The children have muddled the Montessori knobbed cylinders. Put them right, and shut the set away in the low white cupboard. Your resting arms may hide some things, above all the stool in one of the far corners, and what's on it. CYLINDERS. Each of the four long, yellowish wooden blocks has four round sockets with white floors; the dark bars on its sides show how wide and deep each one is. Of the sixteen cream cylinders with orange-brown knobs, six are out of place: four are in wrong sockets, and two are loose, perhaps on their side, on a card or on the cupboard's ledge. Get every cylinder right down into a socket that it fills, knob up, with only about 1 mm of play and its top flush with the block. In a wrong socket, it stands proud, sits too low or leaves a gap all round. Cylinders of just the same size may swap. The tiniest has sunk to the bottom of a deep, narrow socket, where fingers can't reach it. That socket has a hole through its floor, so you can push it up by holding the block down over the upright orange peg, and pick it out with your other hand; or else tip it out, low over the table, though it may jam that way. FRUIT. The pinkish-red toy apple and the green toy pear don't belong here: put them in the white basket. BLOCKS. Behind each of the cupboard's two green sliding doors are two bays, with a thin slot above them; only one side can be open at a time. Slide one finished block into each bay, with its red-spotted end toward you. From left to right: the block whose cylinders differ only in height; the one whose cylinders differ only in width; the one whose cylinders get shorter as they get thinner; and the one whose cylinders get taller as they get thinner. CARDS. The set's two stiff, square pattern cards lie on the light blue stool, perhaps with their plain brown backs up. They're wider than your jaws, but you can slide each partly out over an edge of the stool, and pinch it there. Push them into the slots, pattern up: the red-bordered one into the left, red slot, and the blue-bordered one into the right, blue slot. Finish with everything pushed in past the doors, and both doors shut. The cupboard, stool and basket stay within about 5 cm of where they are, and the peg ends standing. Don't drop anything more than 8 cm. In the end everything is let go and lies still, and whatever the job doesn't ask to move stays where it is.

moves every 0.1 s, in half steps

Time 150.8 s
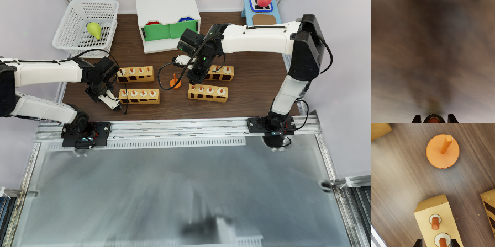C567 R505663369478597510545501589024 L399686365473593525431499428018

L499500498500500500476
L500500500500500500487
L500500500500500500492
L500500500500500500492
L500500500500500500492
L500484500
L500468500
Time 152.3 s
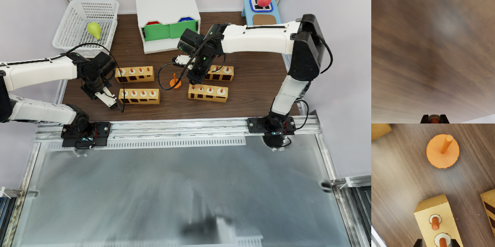C567 R505663369478597510545501589024 L399679364473593523431498428009

L506484508
L505488506
L503492503
hold
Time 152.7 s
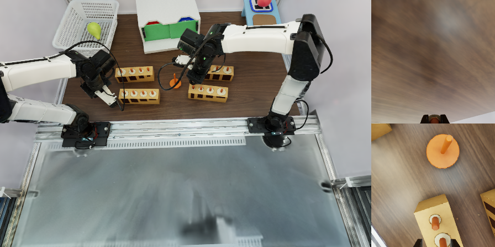C567 R505663369478597510545501589024 L399677365473593524431499428009

hold
hold
hold
R525492492 L500470503503494495492
R548482486500502500500 L501440502505488491492
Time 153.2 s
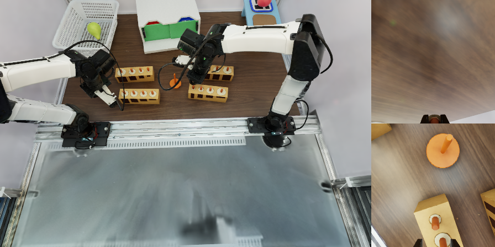C567 R506664369478597510545501589024 L399675365474593525431500427009

R552480485 L501436502505488491492
R562462484501504504500 L497430497502484490492
R565458484501504504500 L491434486496482493492
R580464480501506502500 L490424485495480491492
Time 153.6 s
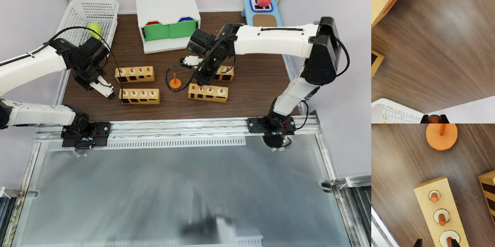C567 R514660365477597510546501589024 L401663367478593528436508424009

R567474486 L491442486496484493492
R568474485499506498500 L500442487497486490492
R571474485499508498500 L508444488495488488492
R587474482497510497500 L519426495497488484492
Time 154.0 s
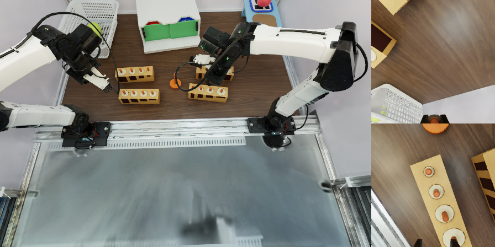C567 R523656363477597511548501588024 L401651367482594529441514420009

R596466477499510498500 L541434502501486476492
R599464475499512498500 L555456503500486472492
R590472477497510497500 L559480502497488471492
R577482480496510495500 L573494509496490470492
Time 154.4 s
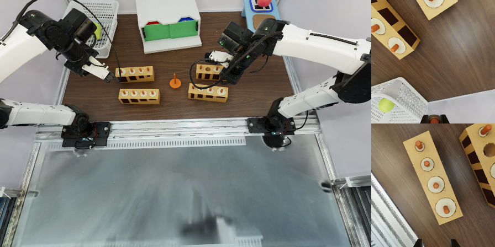C567 R533650360475596513551501586024 L407643368491595531447522418009

R564490483496508493500 L588498518497492466492
R557494484496508493500 L601502525499492462492
R542498488496506495500 L583502524500494469492
R532500494497506497500 L587500529501492467492
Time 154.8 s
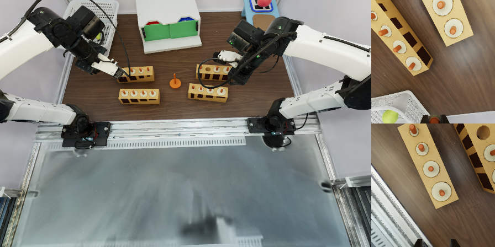C567 R541647358477596513554501584024 L418642369503596529453527416009

R522502498 L592498532502492465492
R514504498 L609498537502492459492
R512504498 L590498529503494466492
R510504499 L594496531502492465492
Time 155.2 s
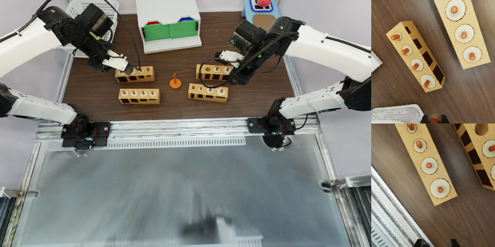C567 R542648358478597513555501584024 L429643372514595529459532415009

R509504498 L599492531500492463492
R504500499 L615492537499492459492
L594494531499494464492
L597494531498492463492
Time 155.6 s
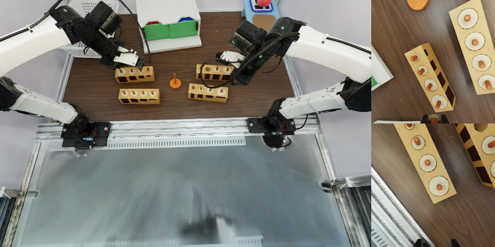C567 R543648357478597513555501583024 L440643375525593528466536413009

L601490533496492461492
L616488536495492457492
L598490530496494464492
L597488528496494464492
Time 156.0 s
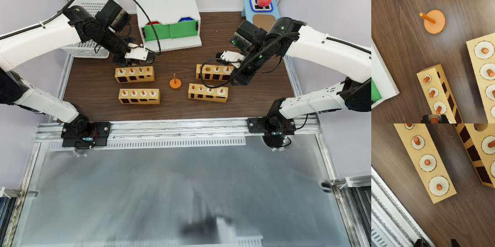C567 R543648357478597513555501583024 L451644378535590526474536411009

L603486529496494461492
L616486533494494458492
L598488527495496463492
L600486529492496462492
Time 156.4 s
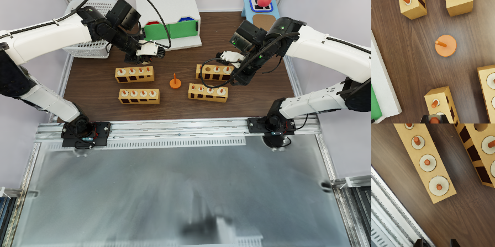C567 R543648357478597513555501583024 L462644381545586524481536408009

L605482529492496460492
L621480532491496458492
L599484524493498464492
L600482523492498462492
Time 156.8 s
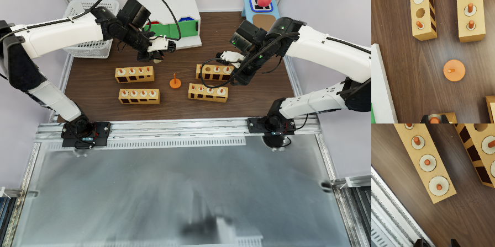C567 R543648357478597513555501583024 L474644384554581522488533406009

L601478525491498461492
L618476529488500458492
L599482524492500465492
L599482521490502464492
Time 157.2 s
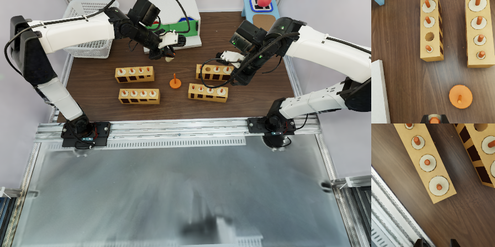C567 R543648357478597513555501583024 L485644388563576518494528404009

L600478520489502462492
L616474526487502459492
L596478521490502466492
L596480518489504465492
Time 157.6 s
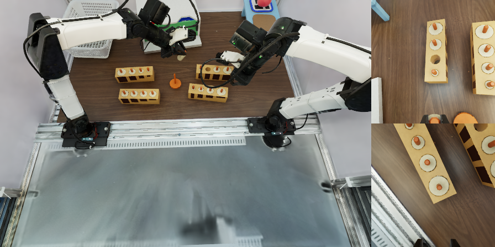C567 R543648357478597513555501583024 L497645391570569515498523403009

L598476517489504465492
L613472523485506460492
L594478515489506468492
L592488514485506466492
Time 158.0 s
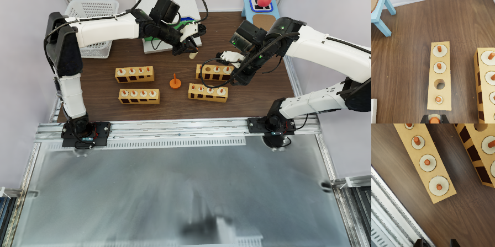C567 R543648357478597513555501583024 L509644394577563510500516401009

L592494514483506464492
L601494517482508460492
L580516511482508460492
L557528502483506464492
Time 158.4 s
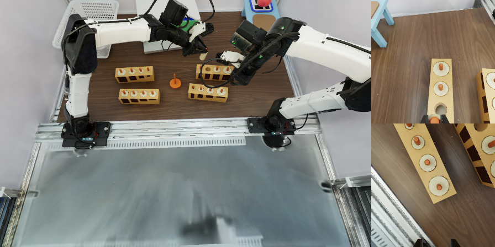C567 R543648357478597513555501583024 L519648397584554505502506400009

L537530498486506465492
L526532497487506469492
L520532496492506475492
L516530497495506481492
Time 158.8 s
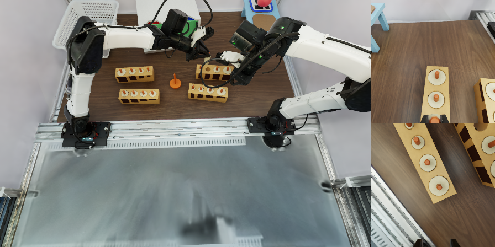C567 R543648357479597513555501583024 L522653396589546501502500400009

L512524498497504484492
L508522501498504486492
L506528500498504488492
L504532499499504490492
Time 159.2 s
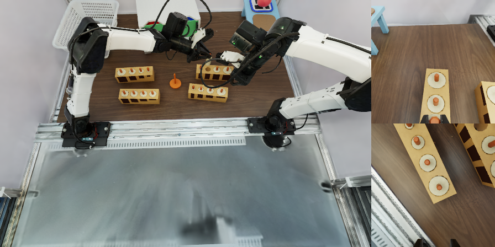C567 R543648357479597513555501583024 L523654396590543501501499400009

L502534499498504491492
L502532499498504491492
L502526499499504493492
L500520500499504493492
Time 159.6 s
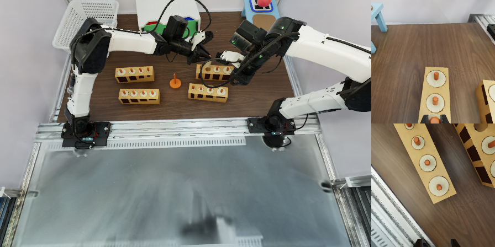C567 R543648357478597513555501583024 L524657396591542500501498400009

L500518500499504493492
L500516500499504493492
L499518498499504493492
L497518500500504494492
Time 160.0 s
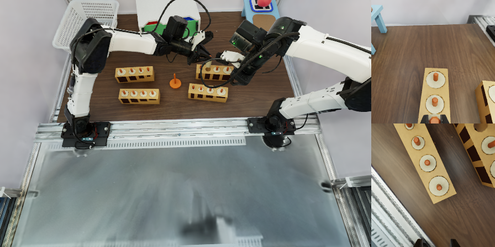C567 R543648357478597513555501583024 L524657395591541499500498400009

L498518501
L500506503
L503494503
L501490502
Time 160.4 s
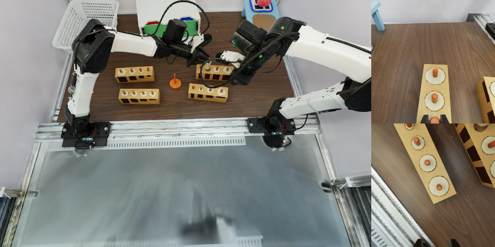C567 R543648357478597513555501583024 L523660396592540498499497400009

L502492499
L500494500
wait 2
L501504502
L503510503
L503512503
L503516503
L503524503
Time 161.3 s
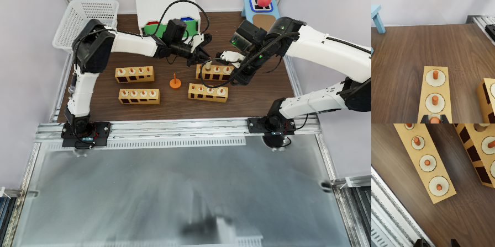C567 R543648357478597513555501583024 L524660396592539498499498400009

L503522503
L503520503
L501516502
L501512502
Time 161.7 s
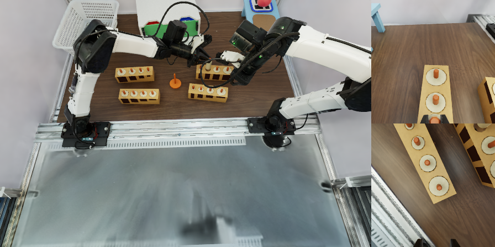C567 R543648357478597513555501583024 L524661396592539498499498400009

L501512502
L501512502
L500512500
L500508500
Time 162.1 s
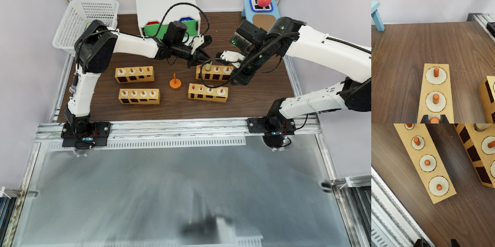C567 R543648357478597513555501583024 L524662396592539498499498400009

hold
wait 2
L501504502
L501508502
L500512500
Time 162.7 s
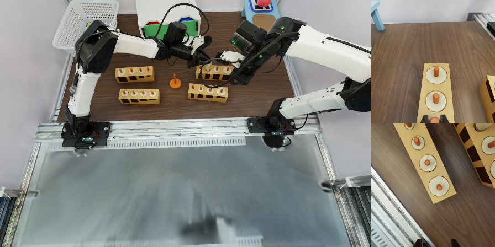C567 R543648357478597513555501583024 L524663396592539498499498400009

L500514500
L500514500
L500518500
L498520501
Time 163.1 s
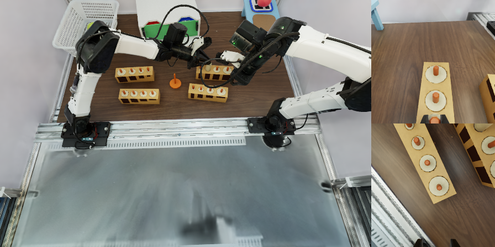C567 R543648357478597513555501583024 L524664396592538498499498400009

L498524501
L498524501
L500516503
L500516503
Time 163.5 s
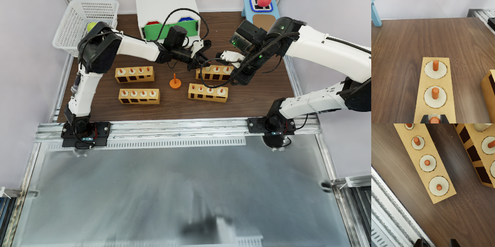C567 R543648357478597513555501583024 L524667396592539498499498400009

L500518503
L500516503
L498518501
L500518503
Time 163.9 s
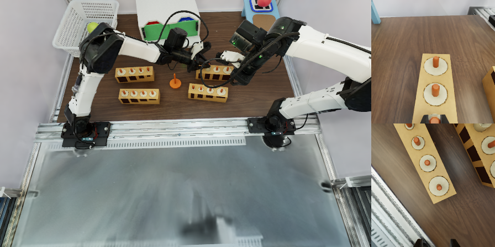C567 R543648357478597513555501583024 L524669396592539498499498400009

L500516503
L500518503
L498520501
L498520501
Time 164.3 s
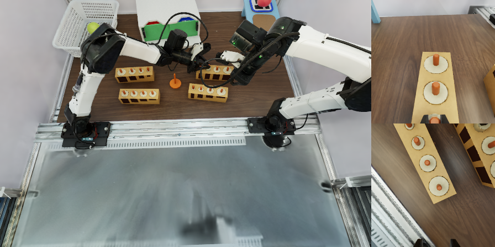C567 R543648358478597513555501583024 L524671396592538498499498400009

L498518501
L498518501
L497516503
L496516501
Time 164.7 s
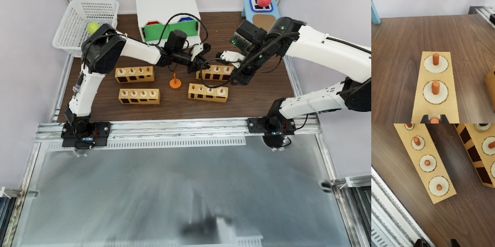C567 R543648358478597513555501583024 L524671396593538498498499400009

L496514501
L496514501
L497514500
L497512500
L497512500
L497510500
L497510500
L497508500
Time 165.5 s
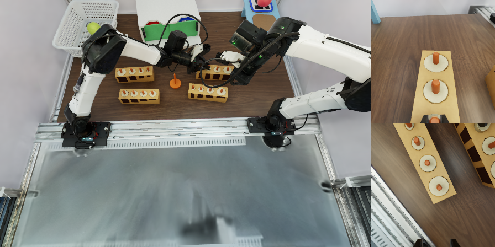C567 R543648358478597513555501583024 L524672396593538498499499400009

L497508500
L499506498
L499504498
L499504498
hold
R501470502501500502500 L499502498498500501516
